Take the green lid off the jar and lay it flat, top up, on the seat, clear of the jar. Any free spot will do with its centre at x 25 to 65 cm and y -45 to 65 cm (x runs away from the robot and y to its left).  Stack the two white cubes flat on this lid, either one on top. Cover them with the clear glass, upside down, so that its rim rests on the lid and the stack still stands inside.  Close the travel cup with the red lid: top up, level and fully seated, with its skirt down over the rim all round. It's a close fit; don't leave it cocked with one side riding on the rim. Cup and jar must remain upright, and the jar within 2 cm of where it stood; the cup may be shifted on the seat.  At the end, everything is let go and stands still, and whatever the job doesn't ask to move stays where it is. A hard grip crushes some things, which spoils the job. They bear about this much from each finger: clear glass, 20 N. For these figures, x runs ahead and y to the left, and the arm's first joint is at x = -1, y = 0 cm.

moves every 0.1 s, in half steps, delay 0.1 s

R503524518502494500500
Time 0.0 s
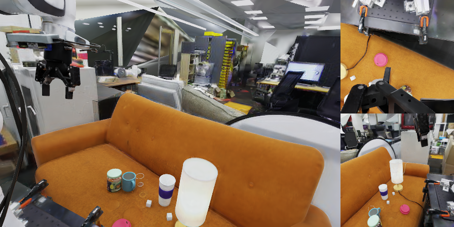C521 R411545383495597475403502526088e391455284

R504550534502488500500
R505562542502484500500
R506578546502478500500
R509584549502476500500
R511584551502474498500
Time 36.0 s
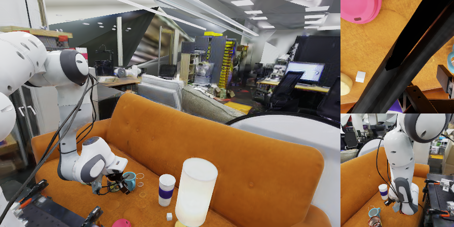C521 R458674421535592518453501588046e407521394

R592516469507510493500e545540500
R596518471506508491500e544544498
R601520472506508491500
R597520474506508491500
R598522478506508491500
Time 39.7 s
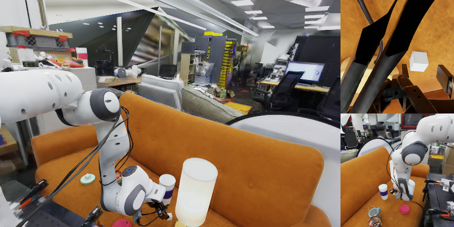C521 R510696407547587515468501595046e435551385

R518530511
R516526509
R514522510
R514520508
R512520508
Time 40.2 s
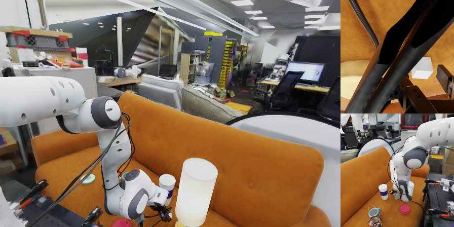C521 R513701408547587515468501595046e437556383

R509516506
R507512505e512512488
R505506503e513508492
R504504501
hold
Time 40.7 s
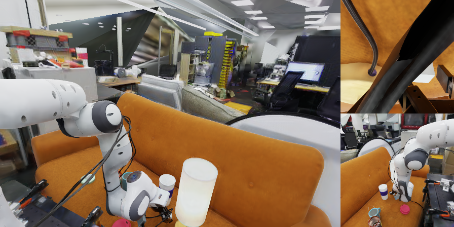C521 R514703408547587516467501594046e438559381

hold
hold
R498500500502498500460
R498500500502498500460
R500498498502500500460
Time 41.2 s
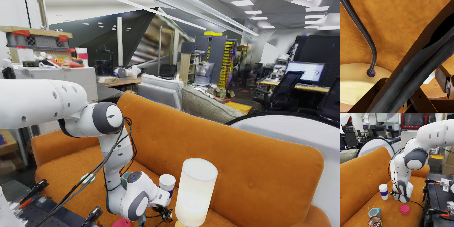C521 R514704409547587516467501594037e439559381

R502496500502500500468
R500496500502500500475
R498496502502500500475
R498498502500500500475
R498498500
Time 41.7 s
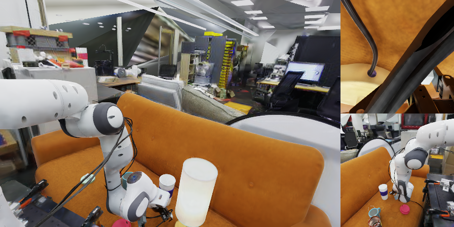C521 R514703408547587516467500594025e439559381

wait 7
R487482496
R477466494
R449456499500496500490
R425452503
R411454504498496502490
R403452505496496503490
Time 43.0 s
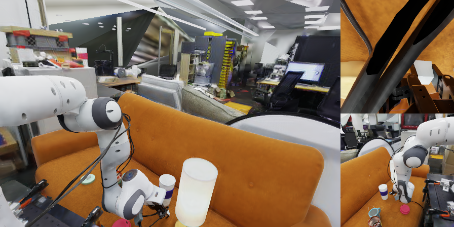C521 R508699410547586519465499594025e436555384

R404450507496496503490
R410448506496496503490
R414446507498496500490
R418444509498496500490
R421442510498496500490
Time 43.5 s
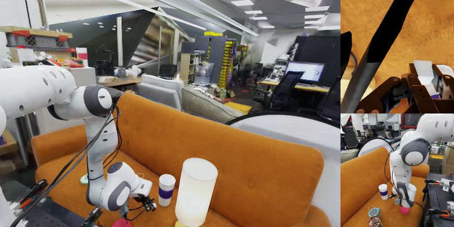C521 R491693414545587520460500592025e426546390

R421440514498496500490
R424438518498496502490
R424436520500498502490
R427436523500498502490
R429436525500498502490
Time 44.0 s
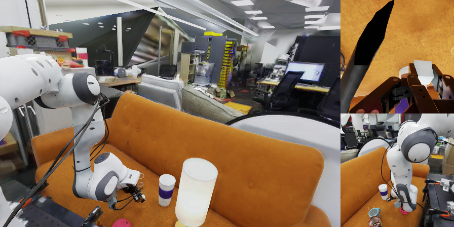C521 R476684419544587522453501588025e414537394

R428438527500498502490
R430440529500498502490
R428444531498498502490
R427448533498496502490e424442495
R429450535496496503490e423444491
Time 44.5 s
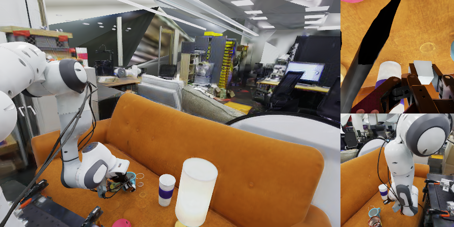C521 R461675426542587526448500585025e402528395

R429454537496496503490
R432458539498496502490
R434462540498496502490
R432468541500496502490
R432474543498496500490
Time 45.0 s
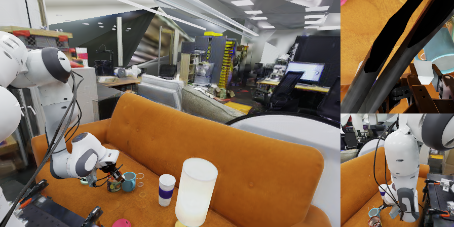C521 R446668435539588528441500581025e389521393

R433478545498494500490
R429484547500492500490
R428488552500492500490
R430492553500492500490
R431498555500490500490
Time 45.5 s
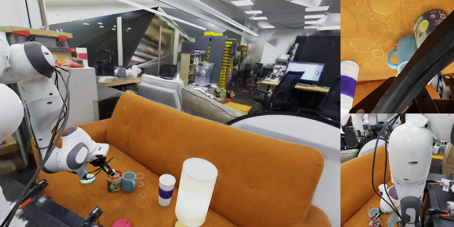C521 R430666442536588531435501576025e378518390

R429502557500488500490
R431504557500486500490
R431510557500486500490
R431516557500484498490
R433520557500482498490
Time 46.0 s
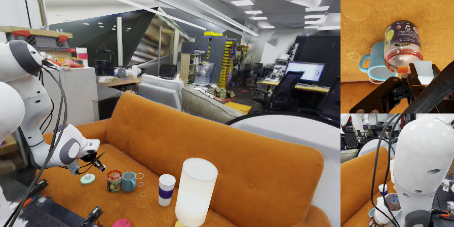C521 R414666450532589534427500569025e369519386

R431526557502480498490
R429530557502478498490
R431534555501478496490
R429538555499474496490
R433538555500474498490
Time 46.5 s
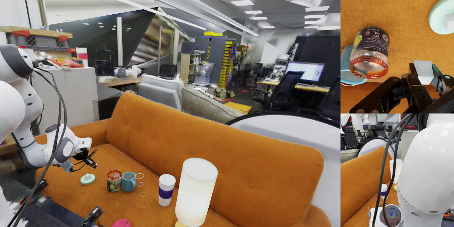C521 R398668458527589537419500559025e363522384

R440538551502474498490
R453534545502480498490
R466538537500484498490
R475540529500486498490
R482540526500488498490
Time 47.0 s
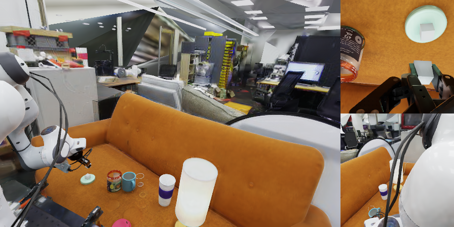C521 R388673463522589541412500548025e360528382

R488538523500490500490
R489536520500492500490
R489532520500492500490
R489530520500492500490
R489530520500494500490
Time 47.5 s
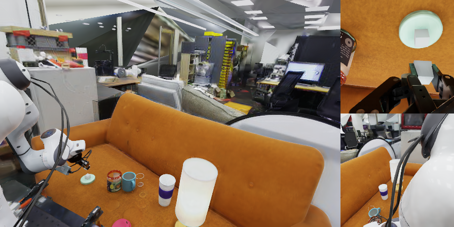C521 R385677465521588542410501543025e360533382

R491526518
R495522515
R496518513
R498514511
R500512510
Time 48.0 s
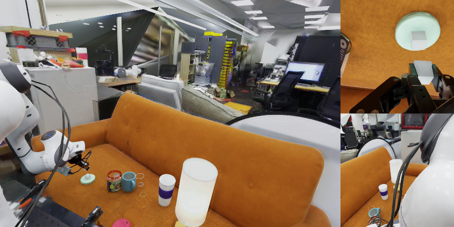C521 R384679466520588542409501542025e360536382

R502510510
R503508508
R505504507
R505502503
hold
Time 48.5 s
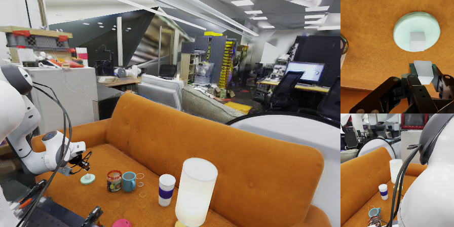C521 R384681467520588542409501540025e361537382

hold
hold
hold
hold
hold
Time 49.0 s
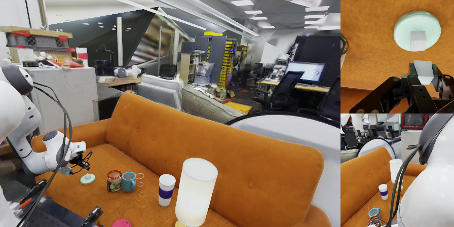C521 R384681467520588542409501541025e361538383

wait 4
R500514498500496498490
R500528498500494498490
R500538498501494496490
R500540502501494496490
R499538504504494497490
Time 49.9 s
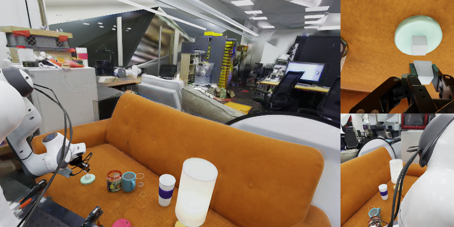C521 R384684466520589542408502540025e361540382

R499532508504494497490
R500526510504496497490
R500522510
R498522511
R497522509
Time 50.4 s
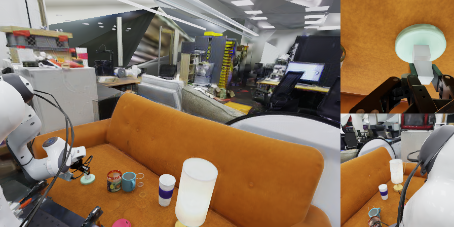C521 R384689466520588542407503537025e361545381

R499518506
R501512506
R501508506
R501504506
R501502506502500500520
